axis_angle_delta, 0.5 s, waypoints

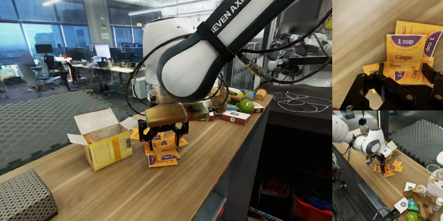R 673 59 11, 10 -8 -99, 60 80 -1, 74. Camera 383 391 313, 59 -71 -38, -78 -63 -3

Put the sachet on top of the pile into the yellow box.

position: 0.2 -0.2 -0.4; rotation: 0.47 -0.81 -0.35 0.6; gripper: 7.4
